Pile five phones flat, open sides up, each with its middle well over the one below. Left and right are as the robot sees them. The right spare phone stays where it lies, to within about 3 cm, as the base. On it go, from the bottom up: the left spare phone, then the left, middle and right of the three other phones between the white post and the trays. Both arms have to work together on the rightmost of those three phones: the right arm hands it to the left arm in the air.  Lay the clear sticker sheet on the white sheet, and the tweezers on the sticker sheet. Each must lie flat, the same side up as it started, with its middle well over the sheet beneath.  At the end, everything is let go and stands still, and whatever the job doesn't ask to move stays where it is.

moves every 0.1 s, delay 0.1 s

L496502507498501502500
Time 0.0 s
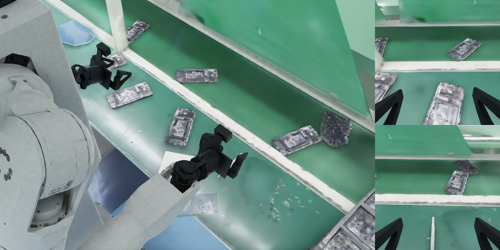C552 R534710398565534568573499432089e420701286 L443713483563538568573501432089e338701363

R500498502 L491504514496502504500
R500498502 L485505524494503507500
R500498502 L483503531494504508500
L483504533493505509500
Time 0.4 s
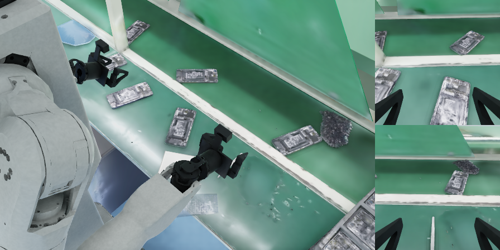C552 R534710398565534568573499432089e420701286 L439715486563545564571500430089e337702367

L482505533493505509500
L482505534493505509500
L481505534493505509500
L481505534493504510500
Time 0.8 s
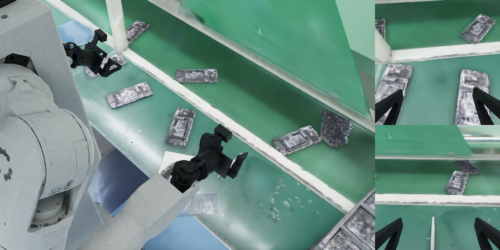C552 R534710398565534568573499432089e420701286 L431718498561560552565500424089e331703386

L481505535494504510500e478489558
L482507534494504510500e473484560
L479510535493505510500e458468574
L477516536493505512500e456461576
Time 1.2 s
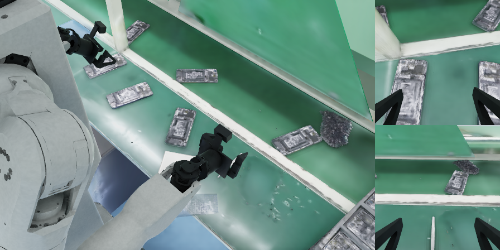C552 R534710399565534568573499432089e420701286 L425721509557571543561499421089e324699405

L477521536493506512500e460457576
L479517531495504510500e468463562
L480520531496503510500e475466554
L483521527497502508500e482471545
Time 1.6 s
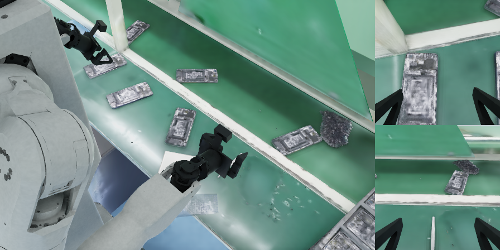C552 R534710399565534568573499432089e420701286 L421727515552578534557498418089e314691421

L486520522498502506500e488477535
L491510515499501504500
L497506508
L501508503
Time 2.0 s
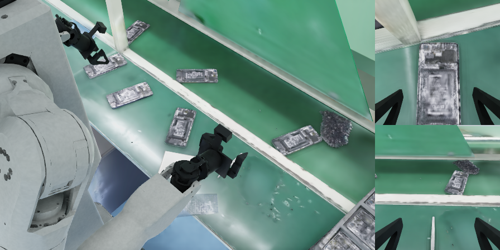C552 R534710399565534568573499432089e420701286 L416734522547583531555501417089e309683433

L501510502e494489512
L498509504e492486515
L497505505
L496503510
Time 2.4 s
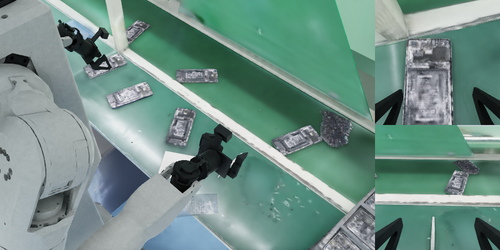C552 R534710399565534568573499432089e420701286 L417738519548583529554498416089e308681435

L498506506e497491512
L499506504e496488514
L498502503
L497497508
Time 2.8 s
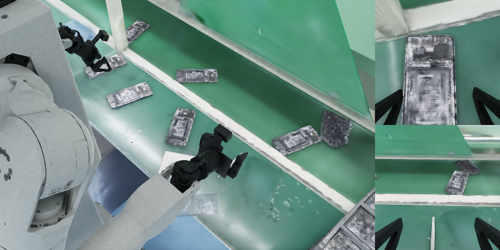C552 R534710399565534568573499432089e420701286 L417741520548583529554498416089e306678438

L499497507
L499497505
L500498504
L499499502
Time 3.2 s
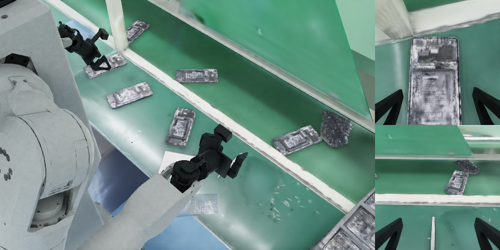C552 R534710399565534568573499432089e420701286 L417741521548583530554499416089e306677439

hold
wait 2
L499506501
L499511503500501501500
L499512503e499493510
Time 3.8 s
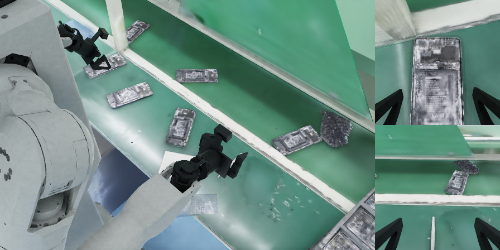C552 R534710399565534568573499432089e420701286 L416741522547583530555499416089e306677440

L501510500e498492511
L500504501
L500502502
L501502501
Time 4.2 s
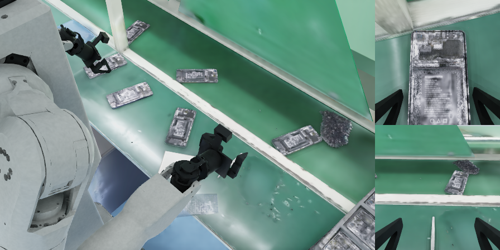C552 R534710399565534568573499432089e420701286 L416745522547583530554500416089e306675442

L501502500e498492509
L502502499e497490511
L501502499
L500501501500500500464
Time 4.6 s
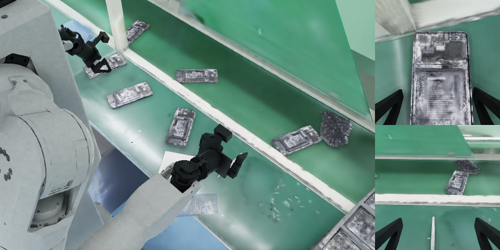C552 R534710399565534568573499432089e420701286 L416745523547583531554501416089e305673445

L501502499499500499464
L501502498499500500478
L501502498499500500480
L501502498499500500480
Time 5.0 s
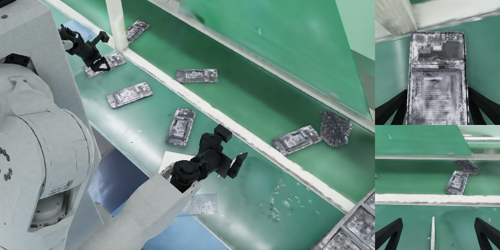C552 R534710399565534568573499432089e420701286 L416745523547583531554501416075e305672445

L501502498500500499480
L501496498
L501491498
L501481498e492484510
L501472499e489478514
L500468503
L500469505
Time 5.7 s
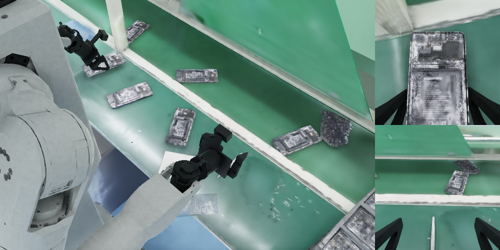C552 R534710399565534568573499432089e420701286 L416740522547583529555498416075e303668447

L501483500
L501495497e497491506
Le498493505
L500497501
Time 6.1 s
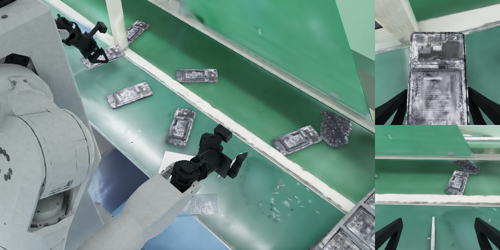C552 R534710399565534568573499432089e420701286 L416735522547583530554499416075e301665449

L501495503
L501495503
L501497501
L501498500
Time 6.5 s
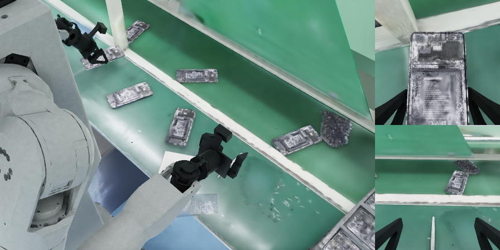C552 R534710399565534568573499432089e420701286 L415735522547583530554499416075e301664450

L501498500
hold
hold
hold
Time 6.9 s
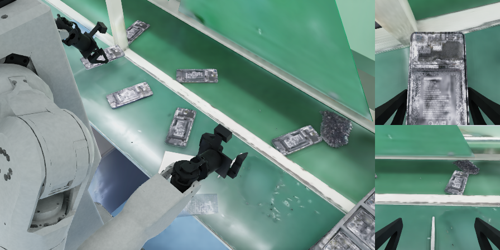C552 R534710399565534568573499432089e420701286 L416734522547583530554500416075e301664450

hold
L505500493
L510500486
L516501475499502500490e502500502
L521502469498502500490e503500504
L523500468499503500490
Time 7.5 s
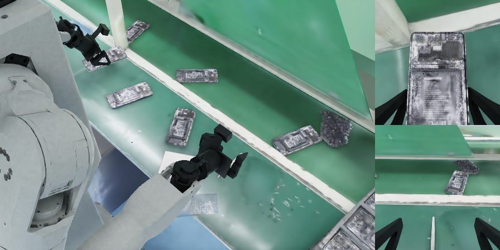C552 R534710399565534568573499432089e420701286 L418734519547583531554501416075e301664449

L523495473
L523495473501502499490
L525499467e508506502
L523502466498503500490e508504506
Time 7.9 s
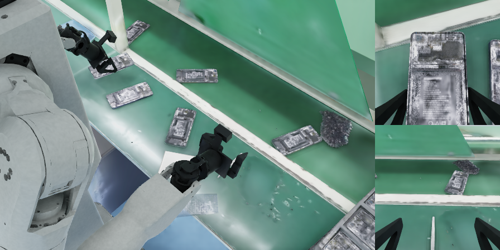C552 R534710399565534568573499432089e420701286 L428733506548583530552501415075e303667449

L523498470499503500490
L524494477
L525499472501502499490e513511501
L524506466498503499490e512508504
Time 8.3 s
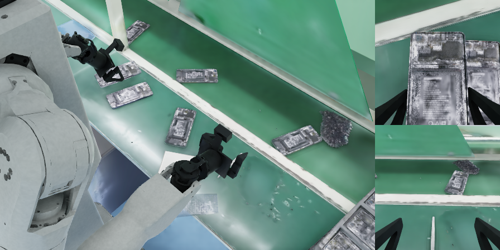C552 R534710399565534568573499432089e420701286 L436734495548583529550501413075e307671449

L519505474
L515500490
L513504491502501499490e509503506
L509511488e506498509
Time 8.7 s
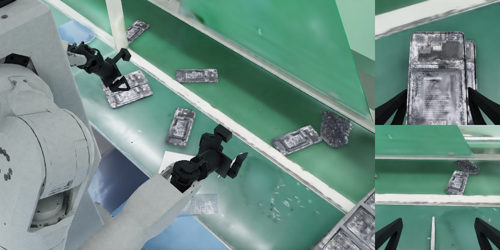C552 R534710399565534568573499432089e420701286 L442736486549583527548500412075e310674449

L505511493
L504505503
L504505502
L504507497e504496509
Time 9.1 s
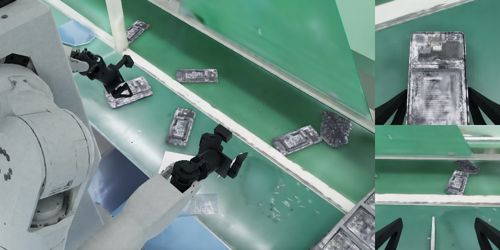C552 R534710399565534568573499432089e420701286 L444739483549583526547500412075e312674451

L504507495e504495510
L502505499
L501503508
L500503504
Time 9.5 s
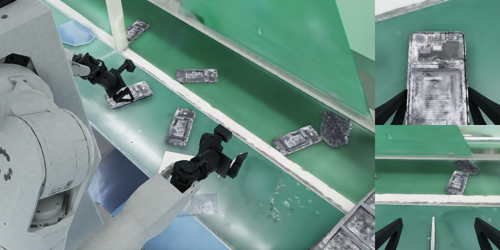C552 R534710399565534568573499432089e420701286 L445742480550583525546498411075e313673453

L500503501e501498504
hold
hold
hold
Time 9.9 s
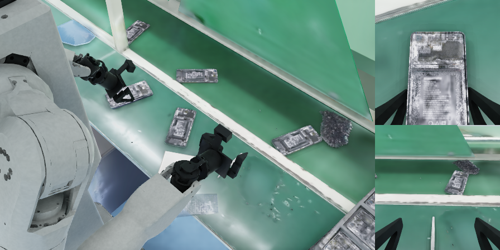C552 R534710399565534568573499432089e420701286 L445743481550583525546499411075e313673454

hold
L500500501500500501516
L500500500500500500516
L500501500499500500514
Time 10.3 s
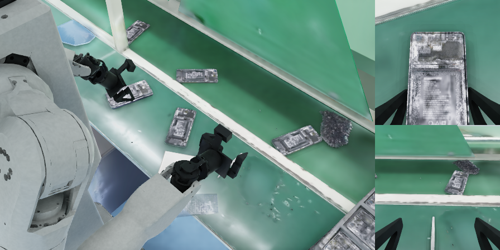C552 R534710399565534568573499432089e420701286 L445743481550583526547500412082e313672454

L499502498
L499501498
hold
hold
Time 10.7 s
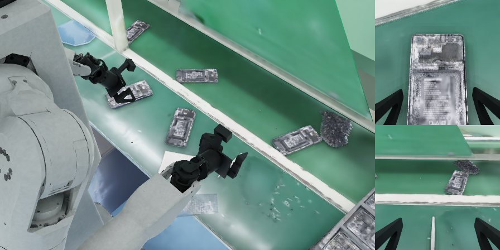C552 R534710399565534568573499432089e420701286 L445743481550583526547500412089e313672454

L500493500
L500484500
L510477505501503500500
L518477509501505500500
L529481514501506499500e522497521
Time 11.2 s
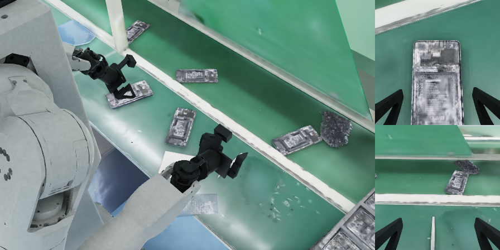C552 R534710399565534568573499432089e420701286 L447737482550583524545499411089e314671456

L534486517501506499500e528498524
L537492518500507500500e533500523
L540491523501507499500e536502522
L544491524501507499500e538502522
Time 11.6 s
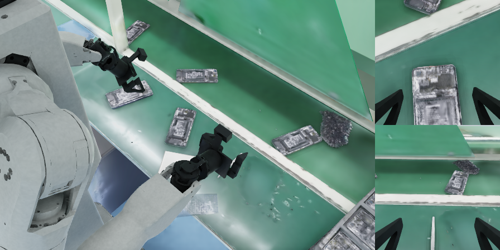C552 R534710399565534568573499432089e420701286 L457734486551584520537499407089e323671463

L543493522501507499500e539501521
L542495521501507499500e539499520
L542494522501507499500
L542494522502507499500
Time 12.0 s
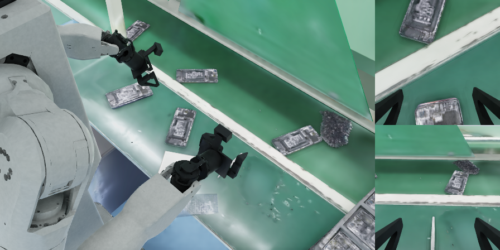C552 R534710399565534568573499432089e420701286 L471733493553583514528498404089e335671470

L541494521502507499500
L538496517501507499500e537491519
L537497517500506500500e537488519
L539495520501506499500e539488518
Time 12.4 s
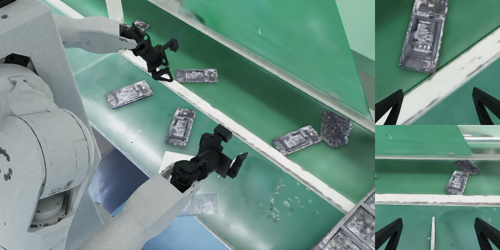C552 R534710399565534568573499432089e420701286 L484734499554584509519499402089e349670476

L542493523502507499500
L543494521502507498500
L540498518501506499500
L524501510501504499500
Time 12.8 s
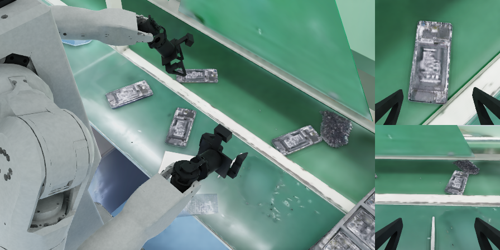C552 R534710399565534568573499432089e420701286 L498733507555583505509499400089e363666481

L520506506501503499500
L518511505500504500500e523494504
L517514509501503501500e525493504
L516501505
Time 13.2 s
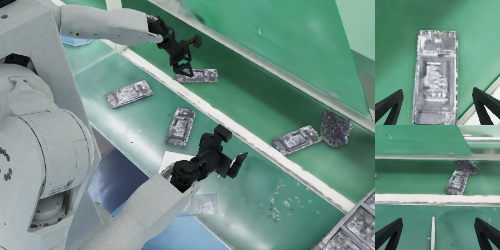C552 R534710399565534568573499432089e420701286 L504739510555584502505500400089e372665482

L512499505
L507507502
L504511500500501500500
L503511498
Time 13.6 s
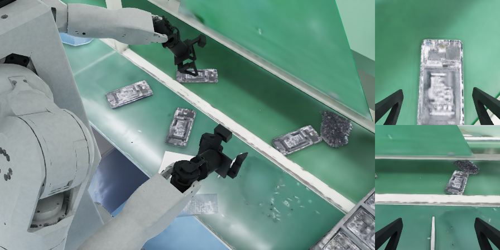C552 R534710399565534568573499432089e420701286 L508739512556583502504500400089e376665482

L503509498
L504508499
L503509499
L503509499
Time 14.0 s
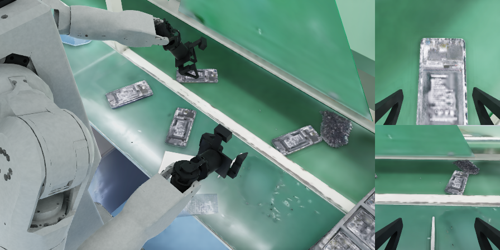C552 R534710399565534568573499432089e420701286 L509742512556583502503500400089e378665482

L502506498e504498501
L501503497e503497502
L501501498
L503497502
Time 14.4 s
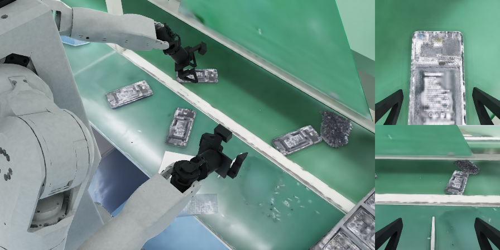C552 R534710399565534568573499432089e420701286 L508746510555584501502499400089e379665481

L503497501
L502498501
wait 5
L501503499500501500500
L503505498
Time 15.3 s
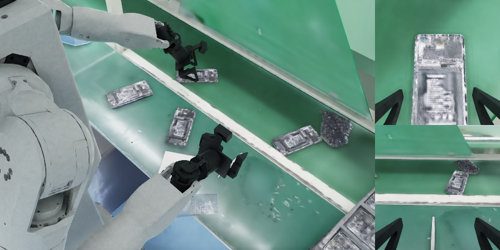C552 R534710399565534568573499432089e420701286 L509745511555583501502500400089e379665482

L503506498
L502507496
L501508496
L499509497
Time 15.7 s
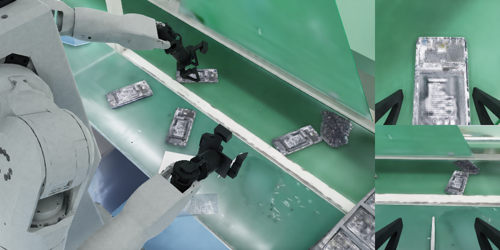C552 R534710399565534568573499432089e420701286 L510746512556583501503500400089e381666481

L499508498
L499508497
L499507497499501501465
L499506496500501501465
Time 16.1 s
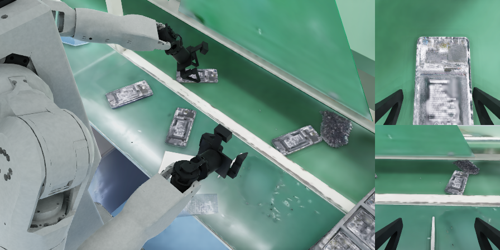C552 R534710399565534568573499432089e420701286 L511747511557582500502499400083e382666481

L498505500501500501477
L497505502502500501480
L498505501502500501480
L498505501501500501480
L500502503
L502500505
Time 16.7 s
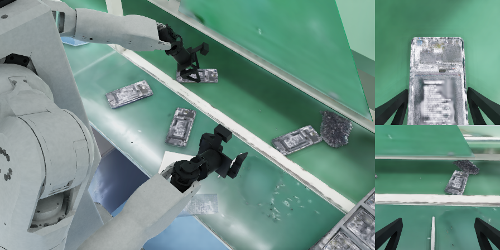C552 R534710399565534568573499432089e420701286 L511747511557582499501498400075e382666481

L502494506
L502488505
L501478503
L501469502
